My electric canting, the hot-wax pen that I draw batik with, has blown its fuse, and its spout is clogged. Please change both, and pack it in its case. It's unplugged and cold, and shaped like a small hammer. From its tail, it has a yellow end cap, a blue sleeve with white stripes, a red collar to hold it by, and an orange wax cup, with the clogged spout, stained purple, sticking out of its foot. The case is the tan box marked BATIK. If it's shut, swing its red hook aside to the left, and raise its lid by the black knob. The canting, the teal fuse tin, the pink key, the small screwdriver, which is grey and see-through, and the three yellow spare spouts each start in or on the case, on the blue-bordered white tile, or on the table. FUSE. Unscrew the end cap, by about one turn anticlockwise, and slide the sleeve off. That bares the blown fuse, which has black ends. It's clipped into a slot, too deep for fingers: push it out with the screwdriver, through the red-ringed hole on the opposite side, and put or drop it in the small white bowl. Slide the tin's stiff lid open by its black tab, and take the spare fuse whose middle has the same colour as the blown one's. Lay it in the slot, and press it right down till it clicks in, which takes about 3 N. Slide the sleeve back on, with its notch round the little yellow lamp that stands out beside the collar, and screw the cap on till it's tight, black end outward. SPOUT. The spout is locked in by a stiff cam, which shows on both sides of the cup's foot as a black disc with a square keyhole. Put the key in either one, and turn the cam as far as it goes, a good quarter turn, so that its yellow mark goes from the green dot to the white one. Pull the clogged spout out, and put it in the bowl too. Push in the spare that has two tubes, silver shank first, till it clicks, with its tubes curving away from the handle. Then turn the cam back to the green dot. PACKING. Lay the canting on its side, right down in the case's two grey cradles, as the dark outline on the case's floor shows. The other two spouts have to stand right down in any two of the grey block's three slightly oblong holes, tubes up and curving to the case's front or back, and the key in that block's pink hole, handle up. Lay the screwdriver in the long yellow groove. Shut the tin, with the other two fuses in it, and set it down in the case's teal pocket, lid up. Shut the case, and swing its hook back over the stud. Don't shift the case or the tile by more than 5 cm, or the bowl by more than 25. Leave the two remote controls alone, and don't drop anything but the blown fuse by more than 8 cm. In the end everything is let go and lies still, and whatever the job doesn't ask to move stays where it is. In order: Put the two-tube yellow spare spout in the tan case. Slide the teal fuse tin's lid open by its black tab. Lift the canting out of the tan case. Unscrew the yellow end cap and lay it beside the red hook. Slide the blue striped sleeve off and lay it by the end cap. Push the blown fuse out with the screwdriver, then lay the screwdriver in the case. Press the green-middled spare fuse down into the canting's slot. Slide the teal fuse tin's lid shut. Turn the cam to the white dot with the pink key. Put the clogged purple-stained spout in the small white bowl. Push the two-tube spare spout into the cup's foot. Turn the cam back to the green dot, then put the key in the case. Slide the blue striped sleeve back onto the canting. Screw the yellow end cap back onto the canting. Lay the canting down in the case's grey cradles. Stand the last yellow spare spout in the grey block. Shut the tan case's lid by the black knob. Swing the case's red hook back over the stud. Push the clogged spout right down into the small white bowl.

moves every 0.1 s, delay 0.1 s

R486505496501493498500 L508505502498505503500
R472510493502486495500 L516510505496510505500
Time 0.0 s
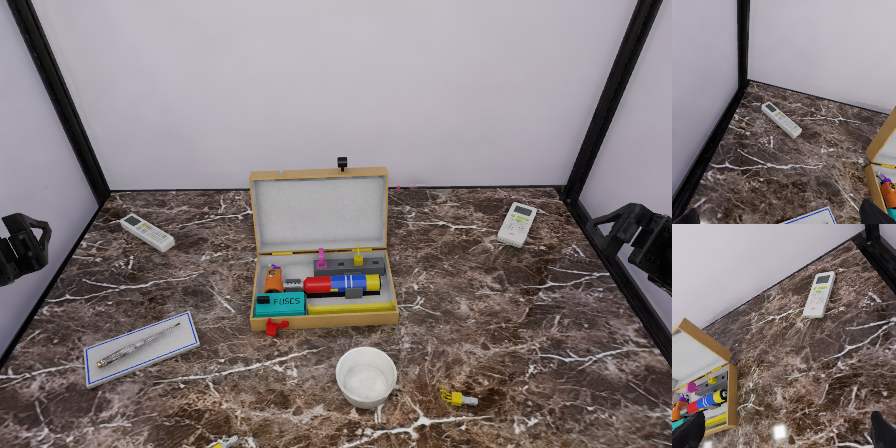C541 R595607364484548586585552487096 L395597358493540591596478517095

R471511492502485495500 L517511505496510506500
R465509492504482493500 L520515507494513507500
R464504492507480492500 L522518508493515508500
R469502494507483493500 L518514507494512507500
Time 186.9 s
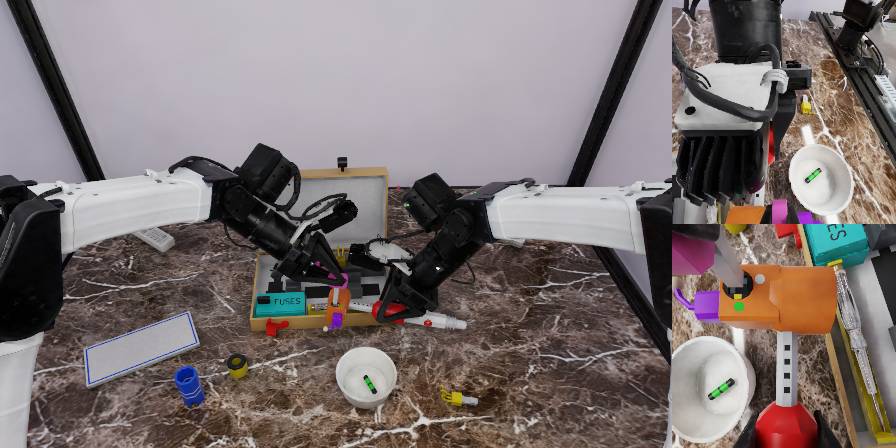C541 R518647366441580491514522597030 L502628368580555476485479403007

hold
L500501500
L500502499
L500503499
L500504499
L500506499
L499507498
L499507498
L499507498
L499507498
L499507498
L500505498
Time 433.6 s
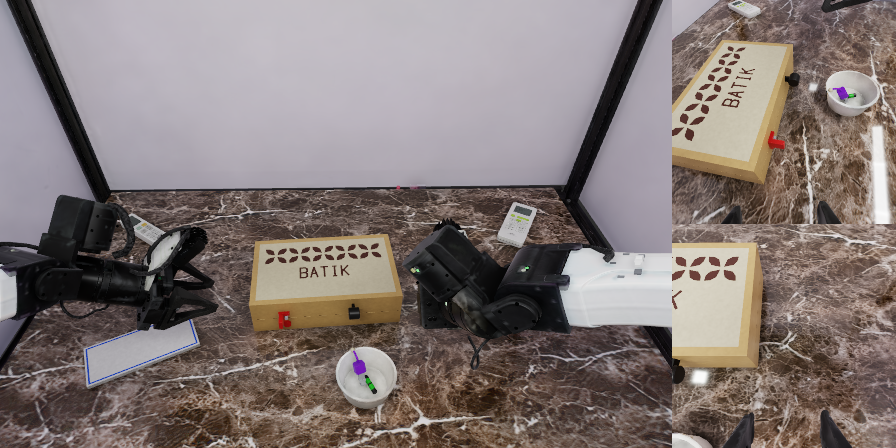C541 R538634364494569572600501507038 L453629360579555527531502405045

L495513495496498503500
L496506499498498502500
L498501502
L499499502
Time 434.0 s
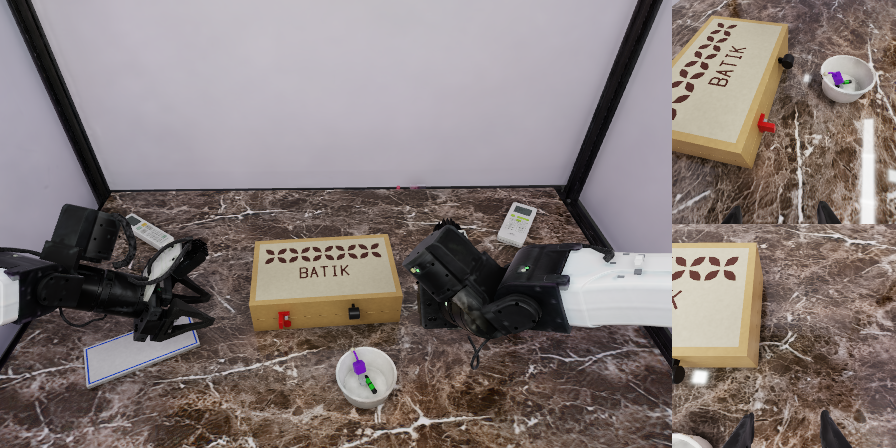C541 R538634364494569572600501507038 L452633358577558525532499405045

L500498502
L501498501
L501497501
L501497501
L501497501
L501498501
L501498501
L501498501
L501498501
L501498501
L501498501
L501498501
hold
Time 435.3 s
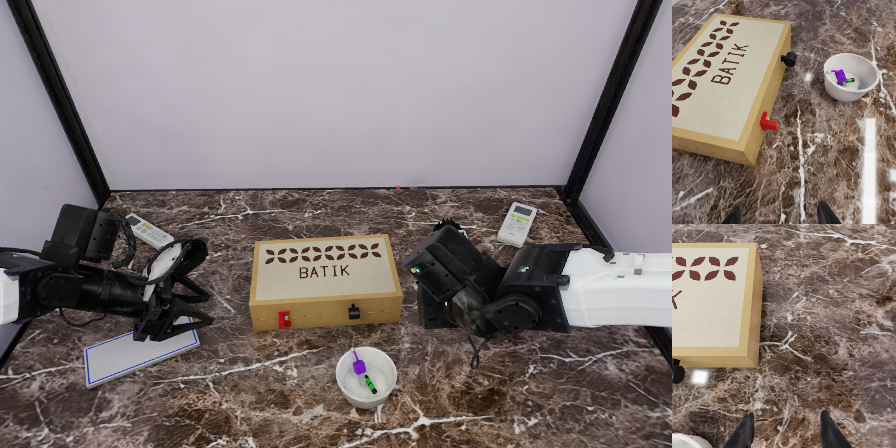C541 R538634364494569572600501507038 L452633359577558526532499405045

hold
hold
R489506492499495499500
R478512483497491499500
R475514481497490499500
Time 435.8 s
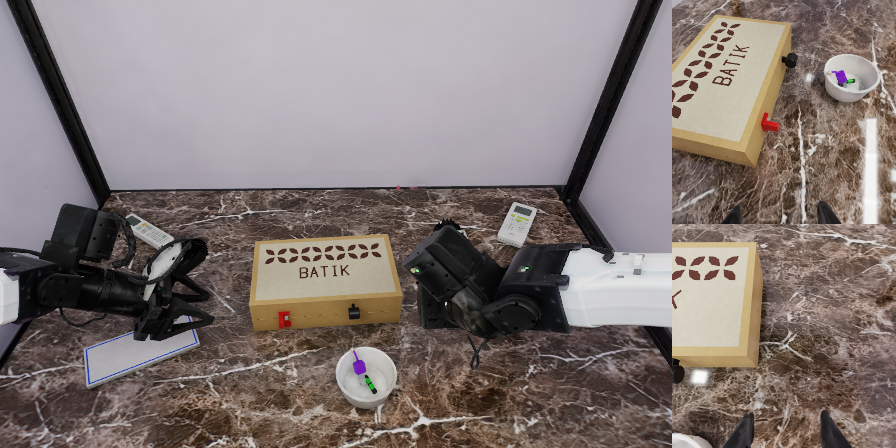C541 R538635364495570571600500508038 L452633359577558526532500405045

R468515475496487499500
R464515472496486500500
R469512477496488501500
R466512475496487501500
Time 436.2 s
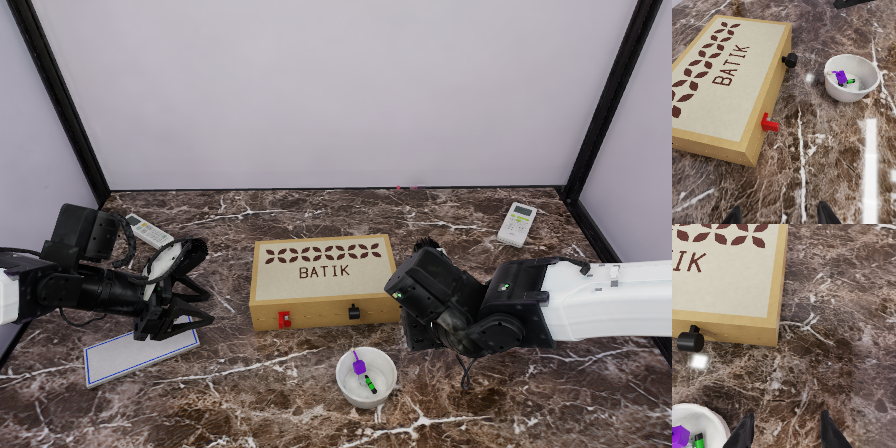C541 R530641357489573567598497519038 L452633359577558526533500405045

R464512474496487502500
R467508477497488502500
R465508477496487502495
R466507481496488503495
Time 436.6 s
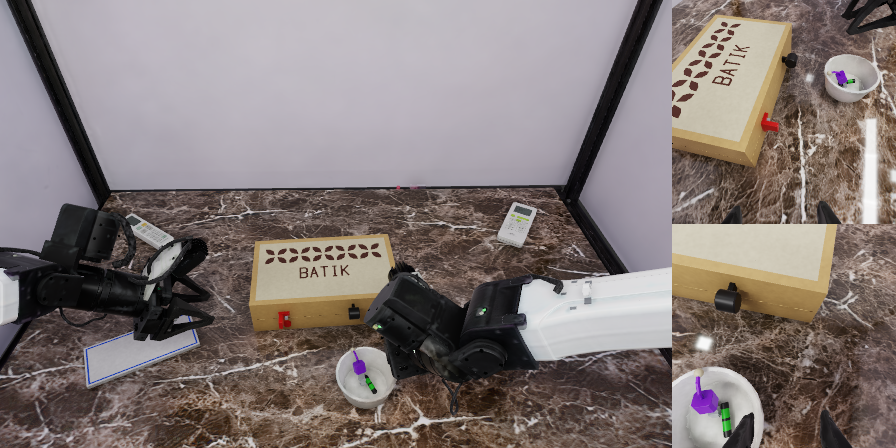C541 R524646350485576563596496528037 L452633359577558526533500405045

R466506482497488503500
R471505484497490503500
R475505488498491503500
R477504493498492503500
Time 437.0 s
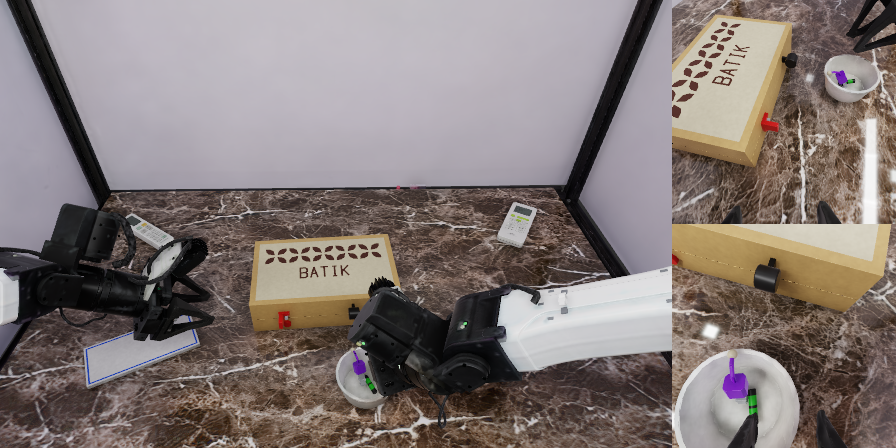C541 R518649347481578559594497535034 L452633359577558526533500405045

R478505495498492503500
R479505495498492503500
R481503495499492503500
R481502496499493503500
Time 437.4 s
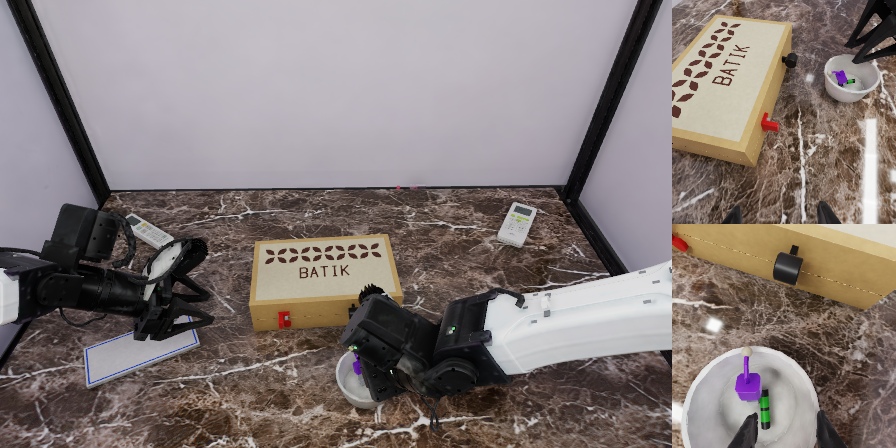C541 R515652347479580557592497538034 L452633359577558526533500405045

R482502497499493503500
R482503497499493503500
R484500497499494503500
R486497497500495503500
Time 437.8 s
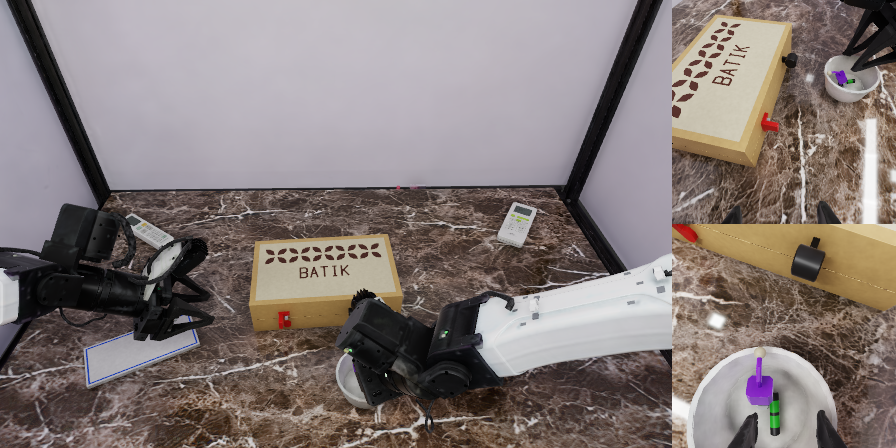C541 R513655346477580555591498542034 L452633359577558526533500405045

R488496497500496503500
R489495498500496503500
R490495498500497503500
R490495498500497503500
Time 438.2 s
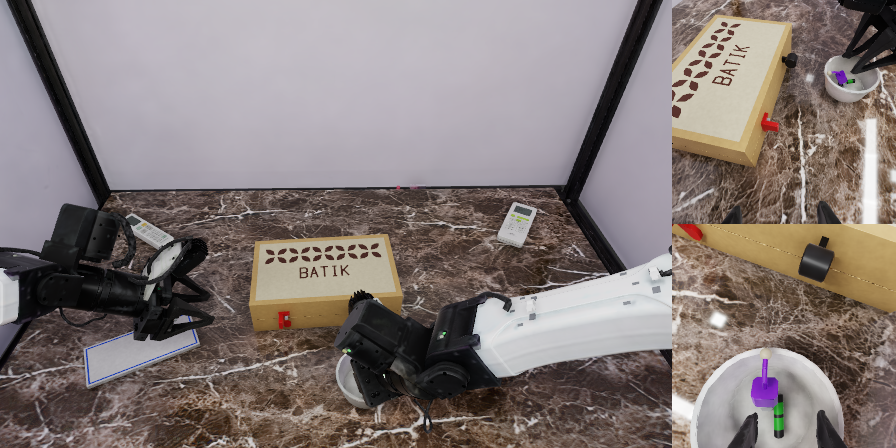C541 R513655346476580555590498543034 L452633359577558526533500405045

R491496498500498503500
R494497498
R496499498
R498500498
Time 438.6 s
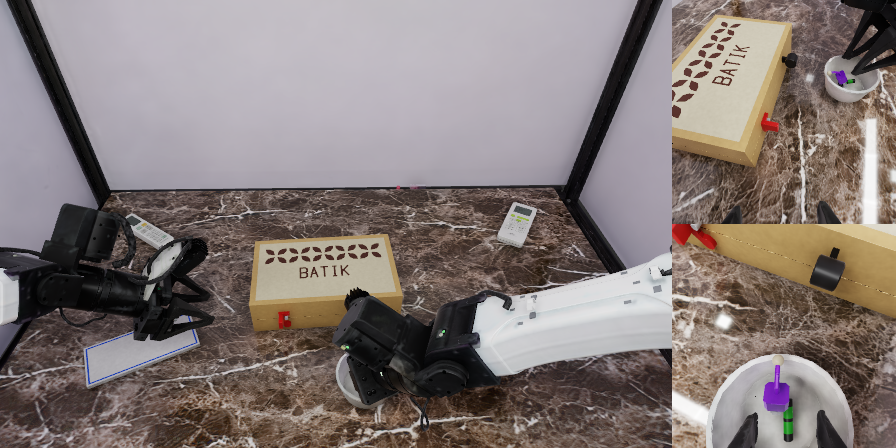C541 R511654347473580554590500544034 L452633359577558526533500405045

R499500498
R499500498
hold
hold
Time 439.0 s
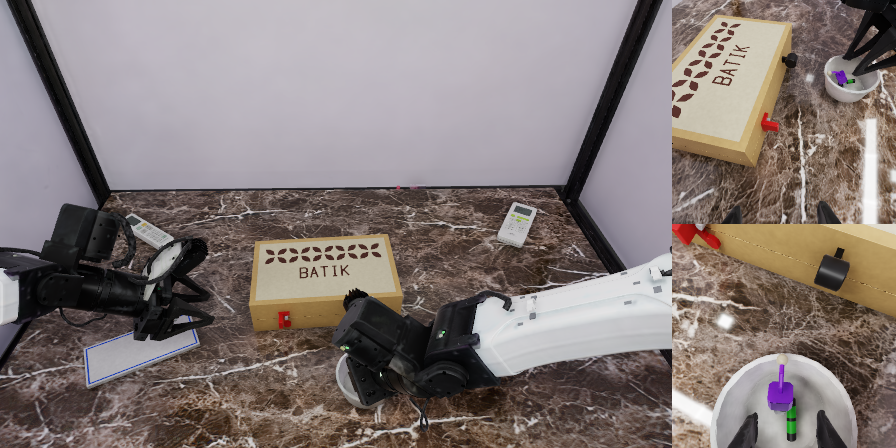C541 R510653346473580554590500545034 L452633359577558526533500405045

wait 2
R499504501500502500500
R496507502500505500500
R496510505500505500500
R498509507500505500500
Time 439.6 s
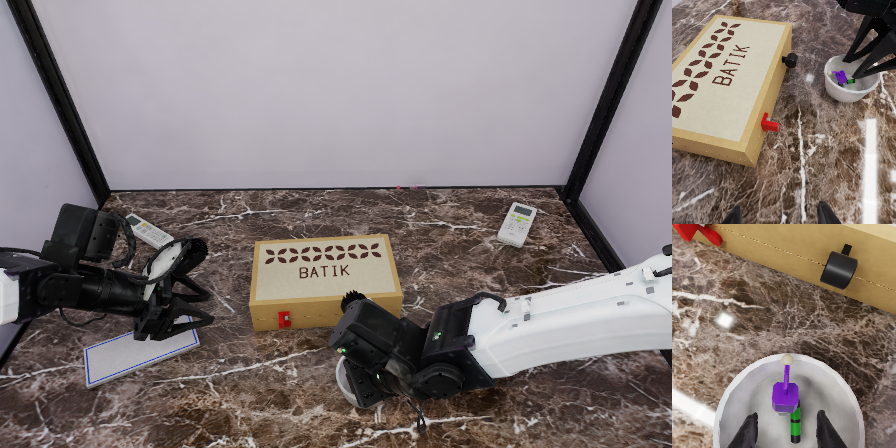C541 R509655346474580553590500544034 L452633359577558526533500405045

R501507509501505500500
R502502509501505501500
R501502511502504502500
R501503512502504502500
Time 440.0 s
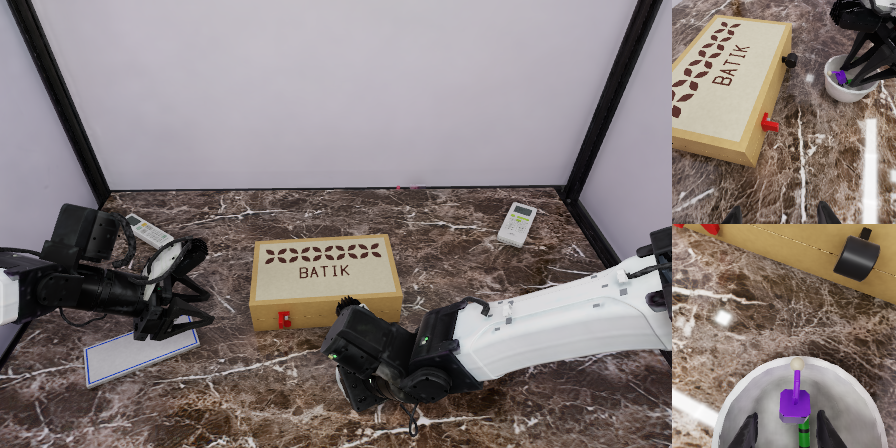C541 R508658346474581553590500544034 L452633359577558526533500405045

R501505512502504501500
R503506511501504500500
R504504510501504500500
R505500510501503500500
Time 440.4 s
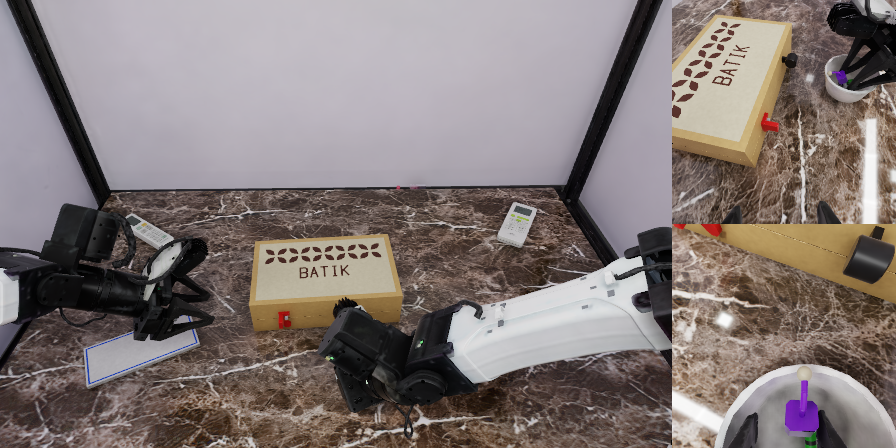C541 R507659347474580554590501543034 L452633359577558526533500405045

R505500509501503500500
R506500508501503500500
R505500508501503500500
R505500507501503500500
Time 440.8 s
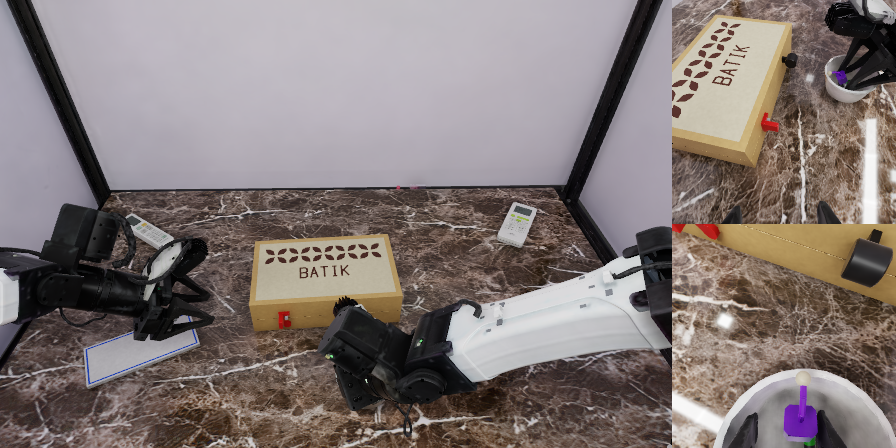C541 R507659348474580554591501542034 L452633359577558526533500405045

R504500505
R503500502
R502500501
R502501501
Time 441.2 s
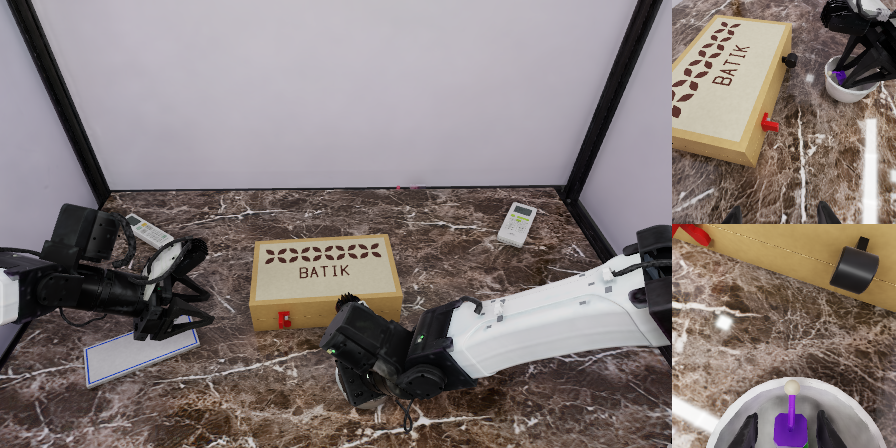C541 R507659349475580554591501541034 L452633359577558526533500405045

R502501501
hold
hold
hold
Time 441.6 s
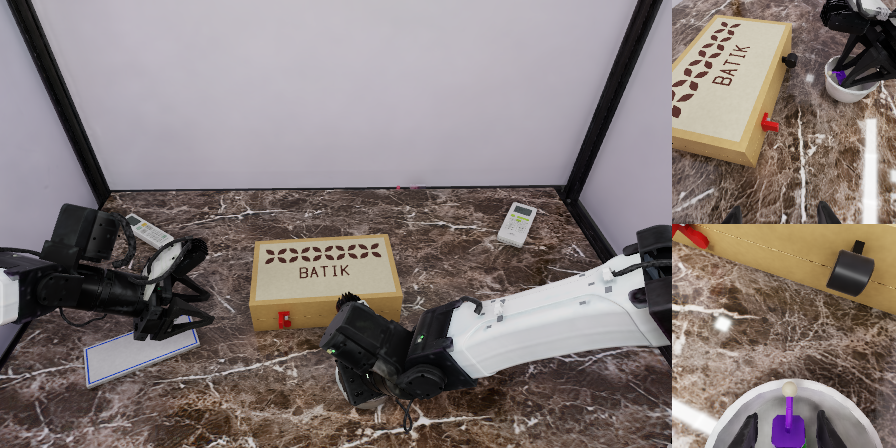C541 R507659349475580555591500541034 L452633359577558526533500405045

hold
R501501499
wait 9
R501501499500500500477
R501501499500500500477
R501501499500500500485
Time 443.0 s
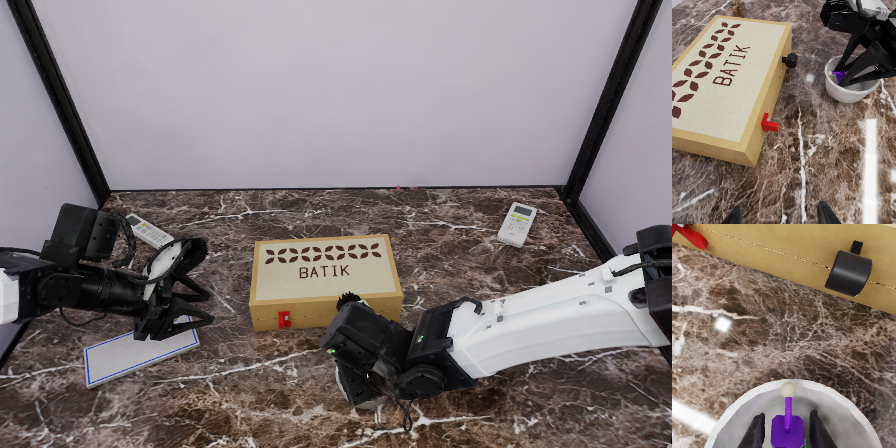C541 R508659349475579555591500541016 L452633359577558526533500405045

R501501499500500500495
R501501499500500500495
R501501499500500500495
R501501499499500499505
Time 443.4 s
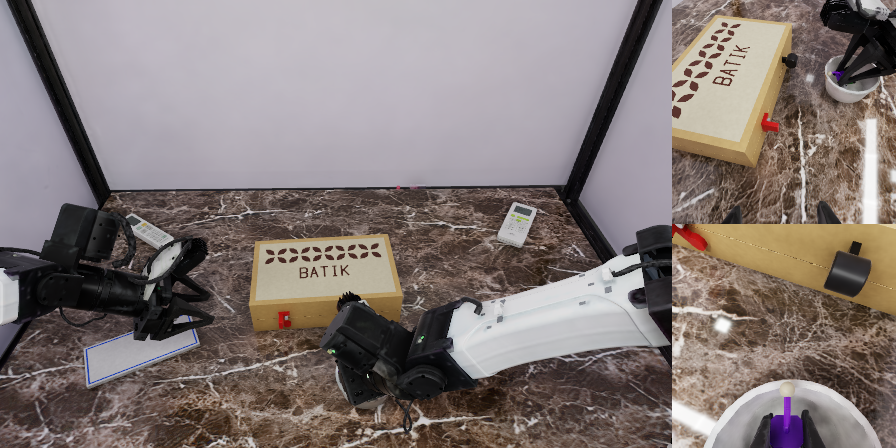C541 R508659350475579556592501540016 L452633359577558526533500405045

hold
hold
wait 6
R502500495496499498500
R502499492493500497500
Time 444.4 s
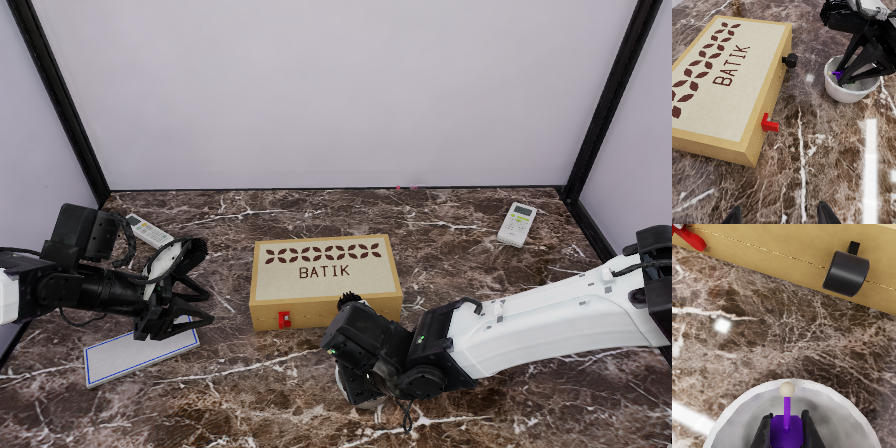C541 R508659349476580556592500540016 L452633359577558526533500405045

R502500492494500498500
R500500492490500497500
R498500493487499497500
R497501493481499495500
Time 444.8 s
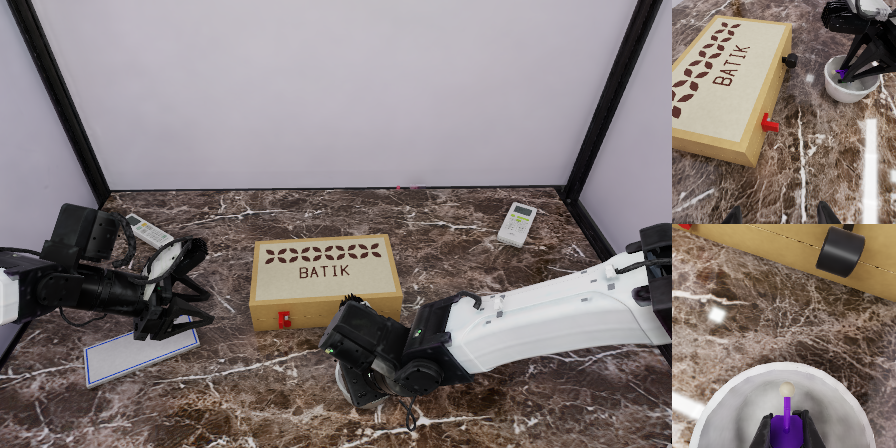C541 R510659347481585549592497540016 L452633359577558526533500405045

R497502495478500495500
R498503496477500494500
R499504495476500494500
R500506493475499493500
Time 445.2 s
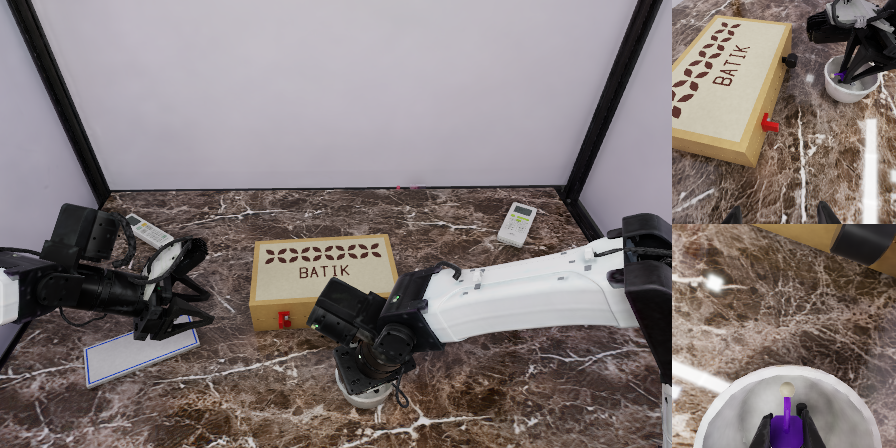C541 R509660347488594531592499539016 L452633359577558526533500405045

R500506493474498492500
R500503493481498495500
R500501492487497498500
R501499492493497500500
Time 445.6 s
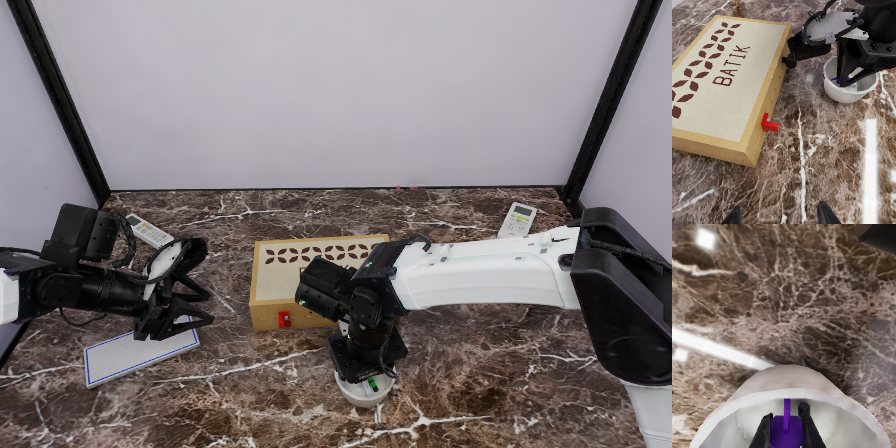C541 R509662347496599513593499537016 L452633359577558526533500405045

R498498495496497501500
R495498499498498502500
R493497501499498503500
R493497502500498503500
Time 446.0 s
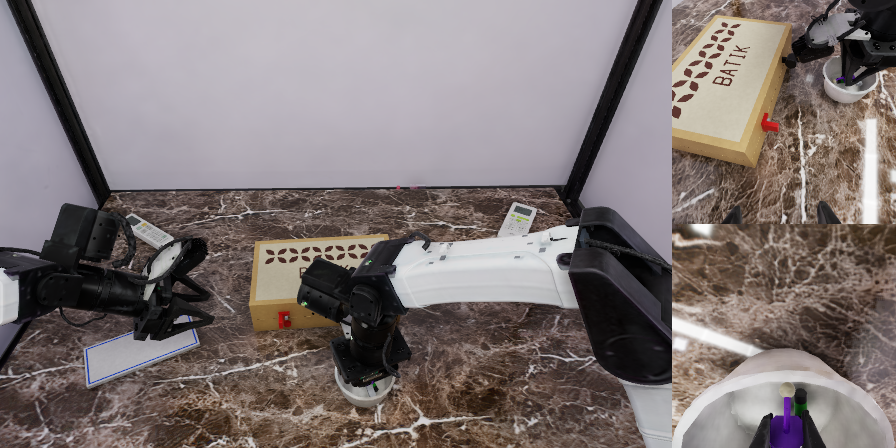C541 R510662345497600509592500538016 L452633359577558526533500405045

R494498502501499503500
R496499503
R497500503
R498500502
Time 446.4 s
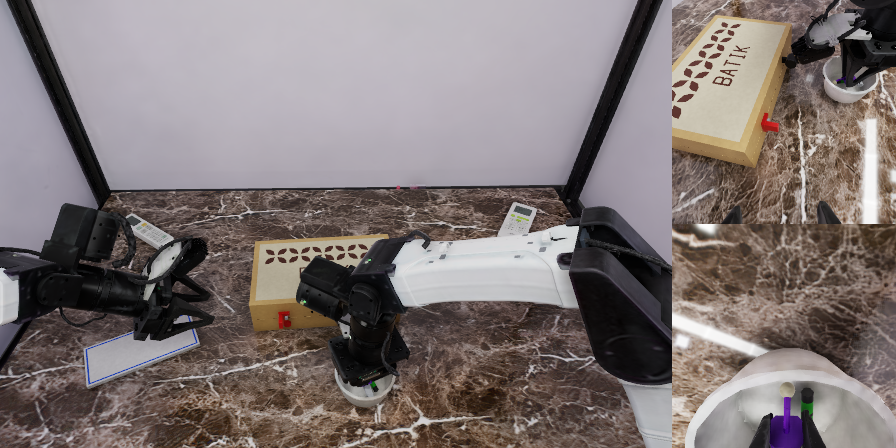C541 R510662345496600508592501539016 L452633359577558526533500405045

R498500502
hold
hold
hold
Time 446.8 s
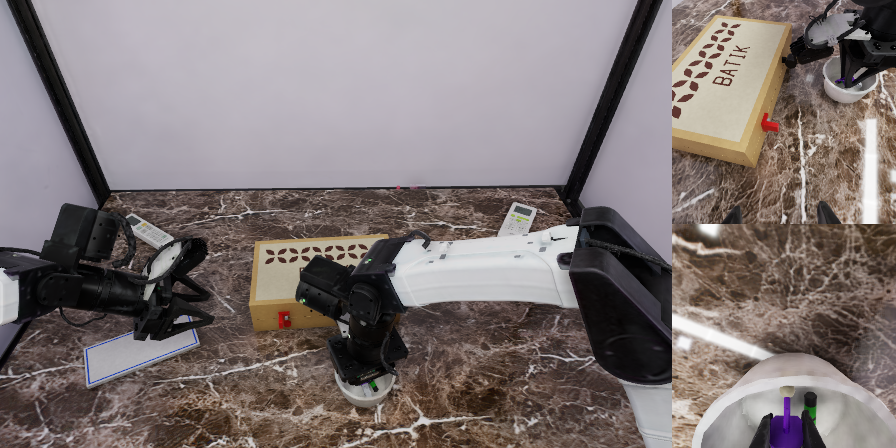C541 R509662345494599509592502539016 L452633359577558526533500405045

hold
R502500500
R502500499
R502500499
R502500499
R502500499
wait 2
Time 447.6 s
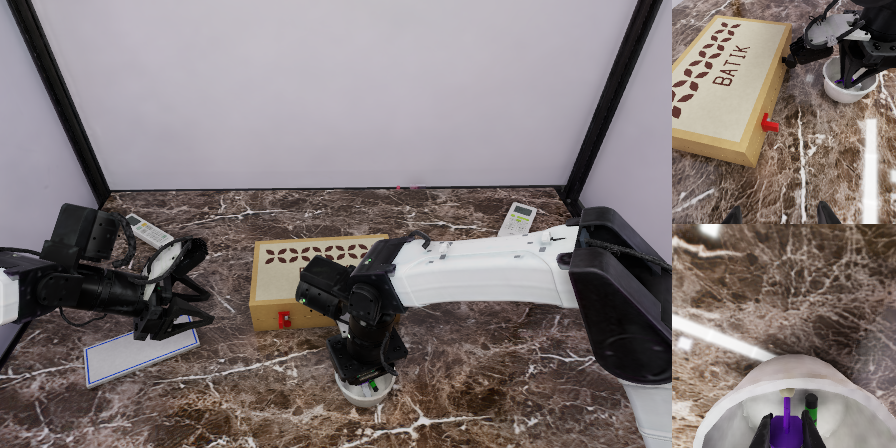C541 R509662345494599509592502539016 L452633359577558526533500405045

hold
hold
hold
R501499500500500500517
R501499500500500500517
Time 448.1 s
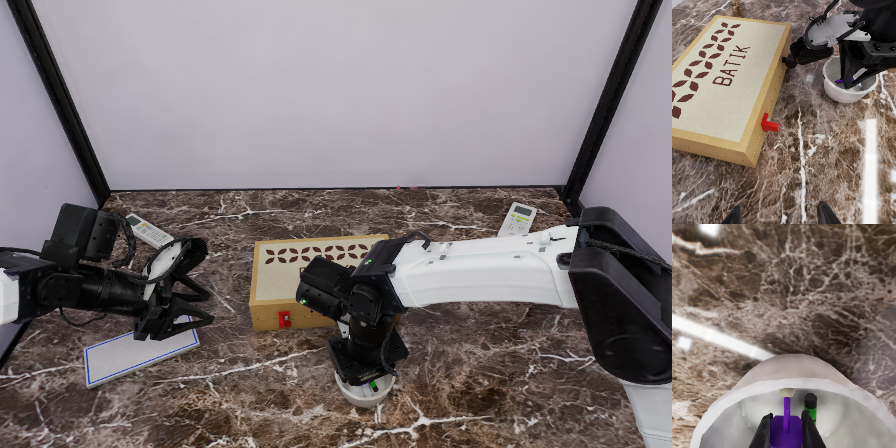C541 R509662345495599509592502539020 L452633359577558526533500405045

R501499500500500500513
hold
hold
hold
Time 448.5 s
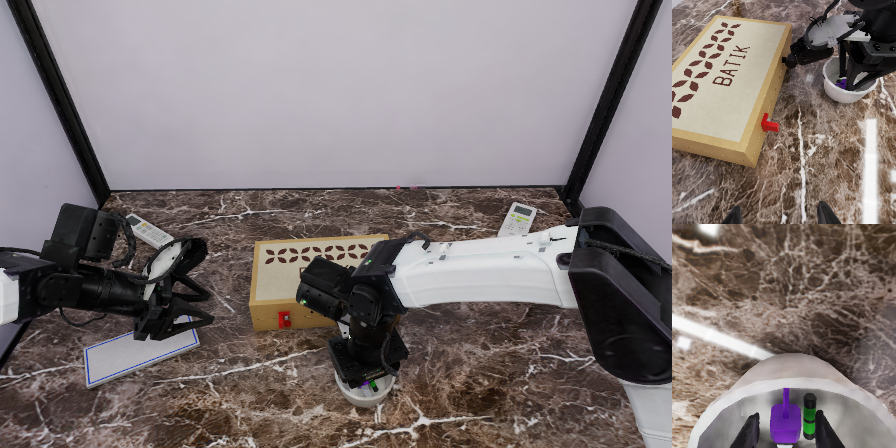C541 R509662345495599509592501539032 L452633359577558526533500405045

R500486500
R500474500
R500461500502500501500
R499449500504500503500
R514445503510503505506
R531446506514506505506
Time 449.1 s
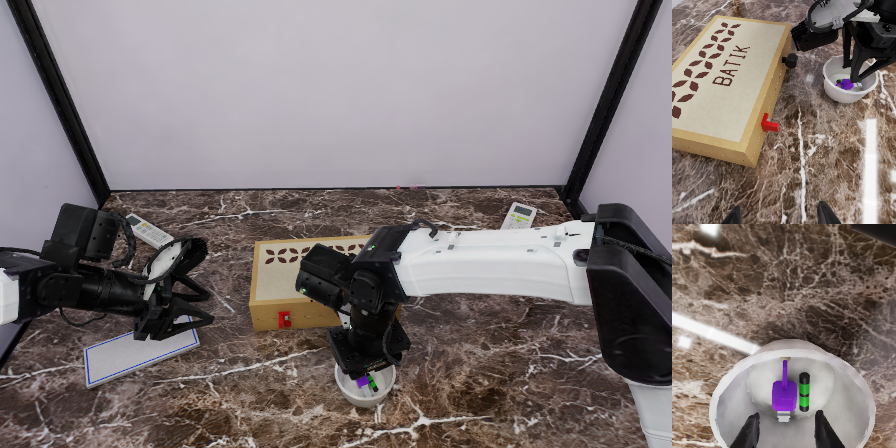C541 R510652346493599511592502539034 L452633359577558526533500405045

R543456507516508504510
R543466508516508504507
R536477512515508503505
R521488512512506503500
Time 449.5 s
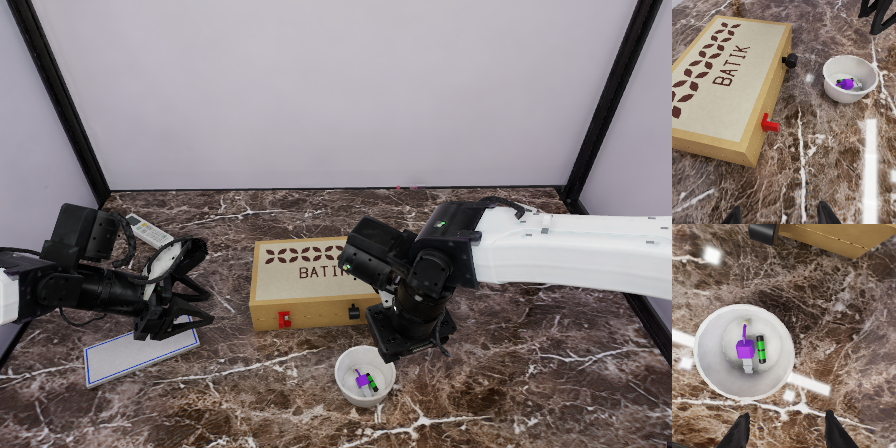C541 R524639345491597524594501534044 L452633359577558526533500405045

R514490512511505503500
R511490511510504503500
R512489511509504503500
R511487511509504504500
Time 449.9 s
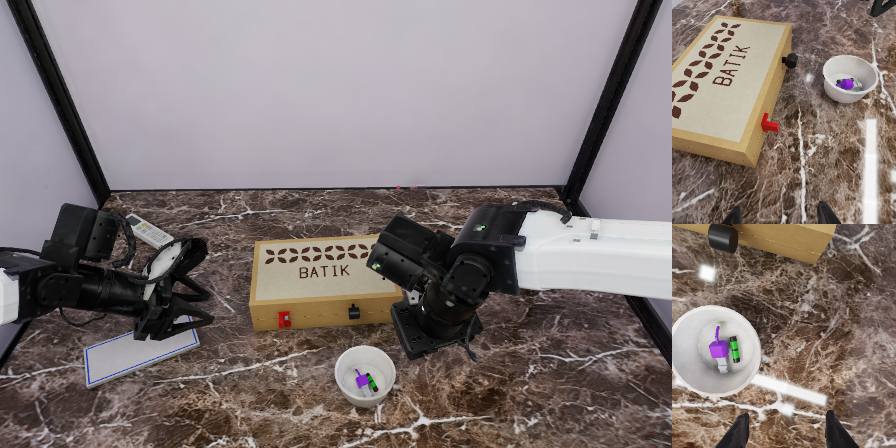C541 R530638346491595531595499531044 L452633359577558526533500405045

R508488510508503504500
R506491509507503503500
R504492508506502502500
R504493508506502502500
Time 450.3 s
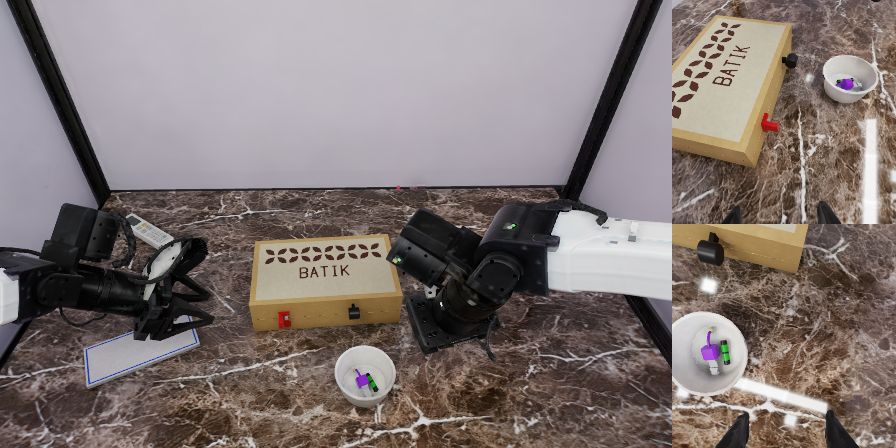C541 R533635347489593535596500529044 L452633359577558526533500405045

R505493508506502502500
R504493508506502502500
R501494508505502502500
R499496508505501501500
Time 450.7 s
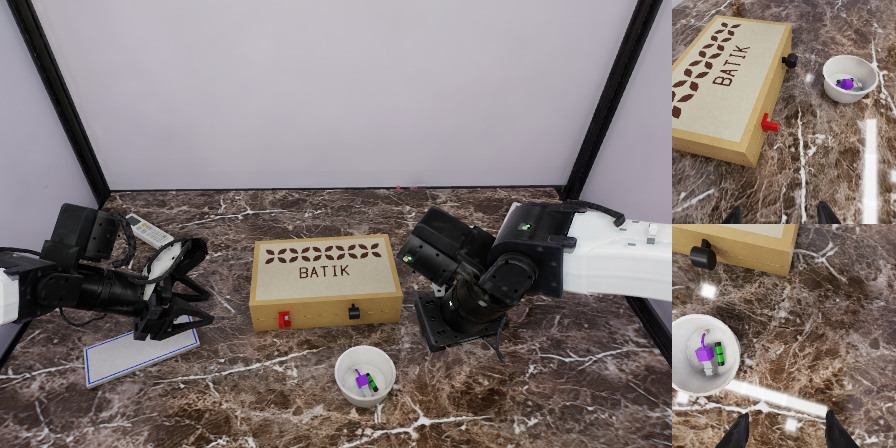C541 R536633347489592538596501527044 L452633359577558526533500405045

R498498507504501501500
R497498507504501501500
R497497506503501501500
R496497507503501501500
